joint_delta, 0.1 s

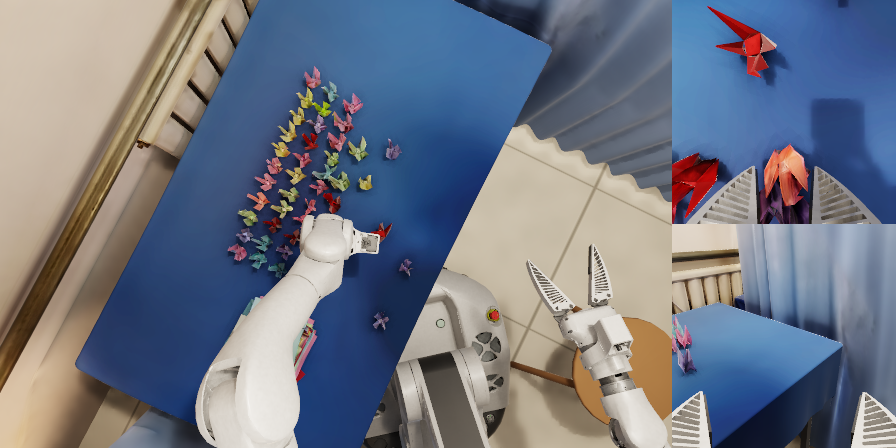R joints -129 3 8 -164 4 -18 7, 336 -249 210, 93 2 -38, 3 -100 0, 119. L joints -69 26 154 -103 -50 19 -35, 470 195 57, 0 -1 -100, -95 31 -1, 43. Camera 444 184 1269, 5 0 -100, -21 -98 -1

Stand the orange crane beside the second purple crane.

L506499498504500503499501
